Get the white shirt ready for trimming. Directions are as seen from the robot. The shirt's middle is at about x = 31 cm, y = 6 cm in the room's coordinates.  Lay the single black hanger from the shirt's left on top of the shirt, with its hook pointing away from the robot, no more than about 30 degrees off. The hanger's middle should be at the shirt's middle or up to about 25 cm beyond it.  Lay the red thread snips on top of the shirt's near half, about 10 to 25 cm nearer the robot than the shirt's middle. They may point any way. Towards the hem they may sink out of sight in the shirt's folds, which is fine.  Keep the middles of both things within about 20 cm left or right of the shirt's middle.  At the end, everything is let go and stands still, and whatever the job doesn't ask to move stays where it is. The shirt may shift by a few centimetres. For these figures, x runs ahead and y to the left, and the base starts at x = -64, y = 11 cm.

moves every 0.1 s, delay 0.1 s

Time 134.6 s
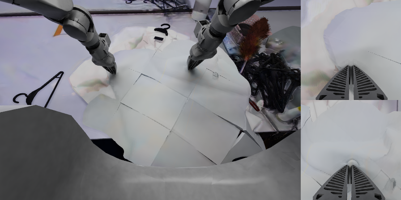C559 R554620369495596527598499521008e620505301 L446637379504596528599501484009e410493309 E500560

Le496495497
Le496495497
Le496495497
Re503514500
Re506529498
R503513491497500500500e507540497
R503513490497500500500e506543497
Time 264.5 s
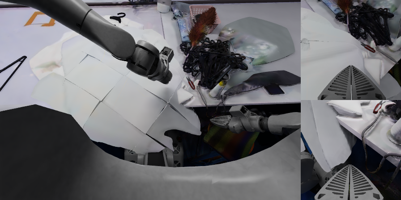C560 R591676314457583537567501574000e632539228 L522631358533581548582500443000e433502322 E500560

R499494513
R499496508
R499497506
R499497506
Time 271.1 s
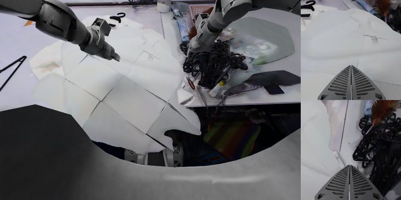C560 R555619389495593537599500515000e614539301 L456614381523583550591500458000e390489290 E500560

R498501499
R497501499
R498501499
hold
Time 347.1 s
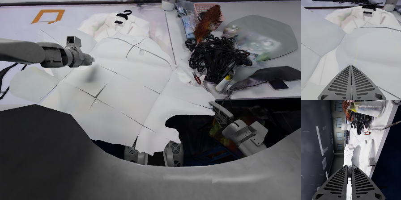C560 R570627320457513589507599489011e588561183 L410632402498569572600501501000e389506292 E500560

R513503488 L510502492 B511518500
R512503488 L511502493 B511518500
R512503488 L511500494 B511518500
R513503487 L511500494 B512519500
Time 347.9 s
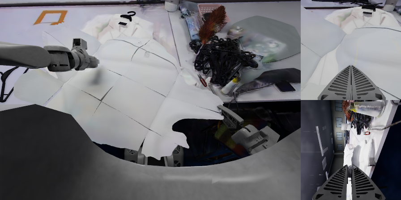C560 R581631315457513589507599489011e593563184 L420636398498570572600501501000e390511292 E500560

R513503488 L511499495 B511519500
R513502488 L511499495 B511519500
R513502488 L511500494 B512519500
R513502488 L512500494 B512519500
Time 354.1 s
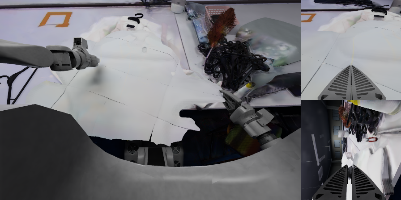C560 R590633337469517594505599484011e593572192 L418635399498568573600502501000e390509294 E500560

R510501491 L510502490 B512512500
R511503490 L510502490 B514515500
R511503489 L510502490 B515516500
R511502489 L510502490 B515516500
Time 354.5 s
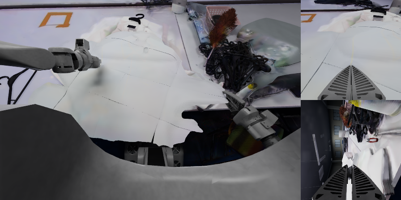C560 R594632335468516593505599485011e596571192 L422634396497568573600502502000e391509292 E500560

R511503489 L510502489 B515516500
R511503490 L510503489 B515516500
R511503490 L510503490 B515516500
R511502489 L510503490 B515516500
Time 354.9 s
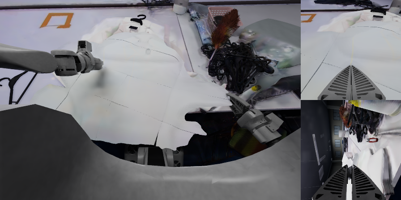C560 R596631331468516594505599485011e594569191 L424634393498568573600502501000e389509293 E500560

R511502489 L510502490 B515516500
R511503489 L510502489 B515517499
R512503489 L510503489 B515517499
R512503490 L510503490 B515517500
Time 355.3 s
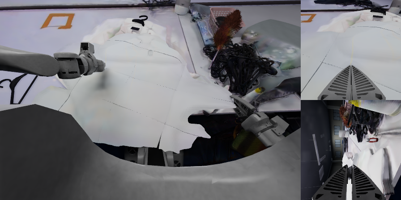C560 R595628326469516594505599485011e591564189 L424630388498568573600502501000e384506292 E500560

R511503490 L510503490 B515516500
R511503489 L510503490e498506497 B515516499
R511502489 L510503489e497506497 B515516500
R512503489 L509505488 B515516500
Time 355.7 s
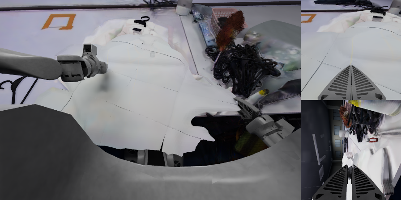C560 R602632325468516593505599485011e596567191 L430634387498568573600502501000e387511292 E500560

R512503490 L509504489 B516516499
R512502490 L509503489 B516516499
R512502490 L509503489 B516516500
R512502489 L509503489 B515517500
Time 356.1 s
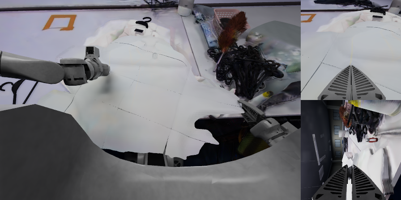C560 R604629323468516593505599485011e596562192 L433631384498568573600501502000e386509293 E500560

R512502489 L509503490 B515517500
R512502490 L509503490 B515517500
R512503490 L509503489 B515516500
R512502490 L509503489 B515516500
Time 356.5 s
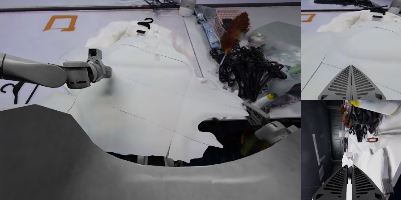C560 R612631317468516593505599485011e602564189 L441633378498568573600501501000e391512292 E500560

R512502490 L509503489 B515516499
R508502493 L506503493 B512513500
R505502496 L502503496 B509509500
R503501498 L500502499 B506506500
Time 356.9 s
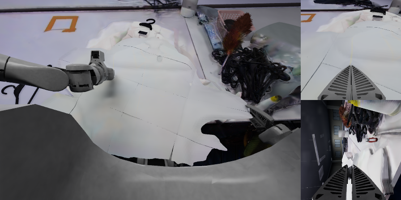C561 R611629318468516594505599485011e598560193 L439631380498568573600501501000e387510297 E500560

R502501498 L500502499
R502501498 L499502499
R502501498 L499502499
R501499499 L499502499
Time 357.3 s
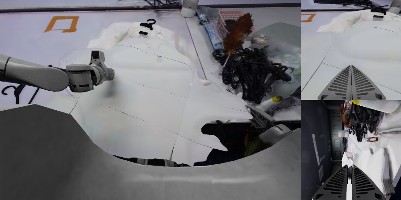C561 R614634316469516594505599484011e600565191 L442636378499568573600501501000e390516296 E500560

L499502499
R501500503 L498502500
R500501505 L497502501
R500500508 L496502501
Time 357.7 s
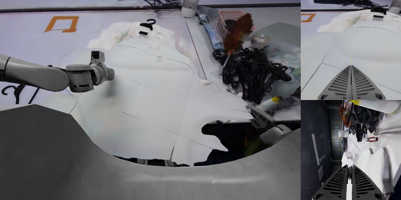C561 R614634315469517593505599484011e600565191 L443636378499568573600501500000e390516296 E500560

R499499511 L495502501
R499498514501502500500 L493502502
R498496517 L492503502
R498495520 L491503502
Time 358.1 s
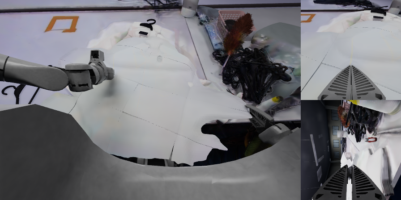C561 R614635317469518593505598482011e600565191 L442635379499568573600501500000e389515295 E500560

R498495523502502500500 L490504502
R498495525502502500500 L490504502
R497495526503502501500 L490504502
R497495528503502501500 L489504503
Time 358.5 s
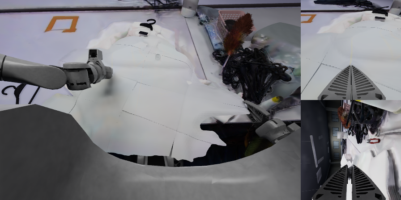C561 R613635323471518594505598483011e600567192 L440635380499568574600501500000e389515294 E500560

R497495530502502500500 L489504503
R496494531 L489504503
R496493530502502501500 L490505502
R495493530503502501500 L490504502
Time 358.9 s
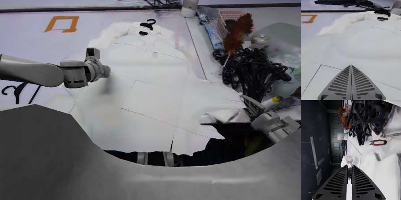C561 R613635331473518595505598483011e599571195 L436635382499568574600501501000e388514293 E500560

R495494530503502500500 L490504502
R495494529502502500500 L491504502
R495492528 L492504502
R495492526502502501500 L493504502
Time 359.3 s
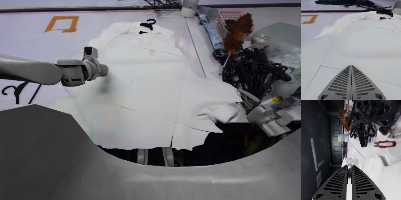C561 R612634339476517596505599484011e598574198 L433635384499568574600501501000e387514292 E500560

R495493524502502501500 L493504501
R496495517 L495505500
R496495516 L496505499
R496496516 L496504499
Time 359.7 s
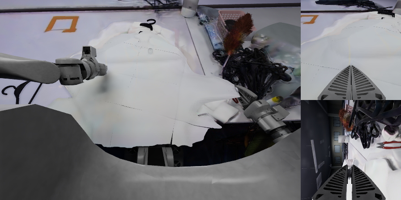C561 R611634345478516596504599484011e597576200 L431636385498568574600501501000e387513291 E500560

R497497514 L497504499
R497498512 L498505498e502497504
R496498512502501500500 L498505498
R496498512 L498503499
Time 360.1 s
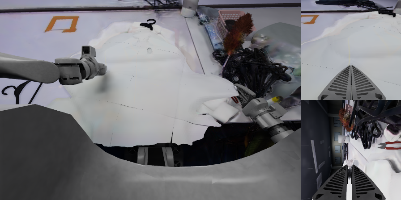C561 R611634347478516596504599484011e597578202 L431636386498568574600501501000e387513292 E500560

R496497510 L498503499
R496497511 L498503498
R495498511 L498504498
R495498511 L498504498
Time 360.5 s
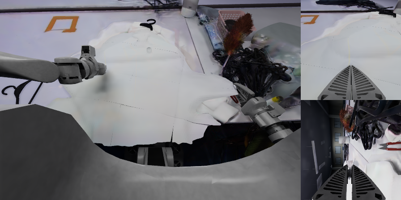C561 R611634349479515597504599485011e596579203 L430635386498568574600501501000e387512292 E500560

R496498509 L499504498
R496500507 L499504497
R496501506 L499504497
R496499507 L499505497
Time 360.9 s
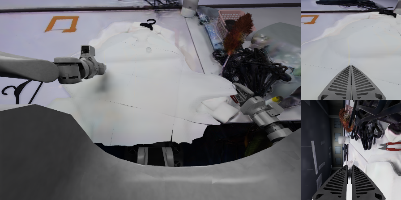C561 R611635350479516597504599485011e596579204 L430635386498568574600501501000e387512292 E500560

R500500500500500500500 L500500500500500500500
R500500500
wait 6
R499502501499500500508
R499504501497500500500
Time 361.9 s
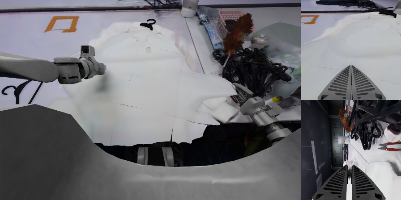C561 R611636350479516597504599485011e596579204 L430635386498568574600501501000e387512291 E500560

R500510501494499499517
R500514500492499499517
R500517499492500499521
R500518499491500498513
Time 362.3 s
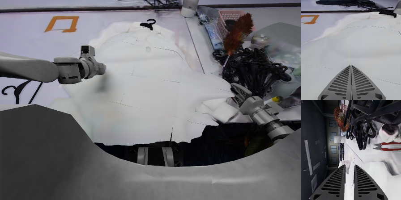C561 R611640350479524595505597477028e597579204 L430635386498568574600501501000e387512291 E500560

R502516493492500498515
R504512488493500499509
R507506480496500499506
R507500475
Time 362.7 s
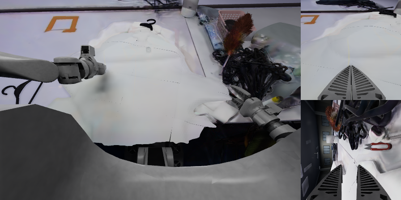C561 R612645347480533592508594468044e599577202 L430635386498568574600501501000e387512291 E500560

R506499471
R507499470
R507495470498500500500
R506492471
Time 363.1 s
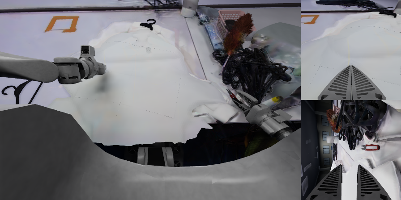C561 R615644337480534592509594467045e599572196 L430635386498568574600501501000e387512291 E500560

R505481471495500500500
R505472471493501500500
R501475474493500499500
R499481477493500500500
